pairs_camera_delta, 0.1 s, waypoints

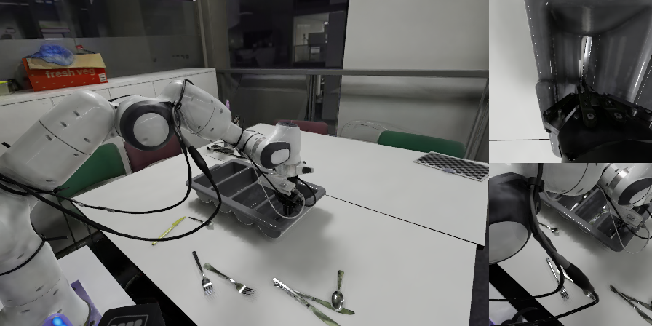R 166 182 973, 7 91 41, -73 -24 64, 9. Camera 639, -6 -91 -42

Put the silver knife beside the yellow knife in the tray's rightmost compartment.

position x=-2 y=-1 z=+0 rotation rx=+0.5 ry=-0.9 rz=+0.6 grip=-8
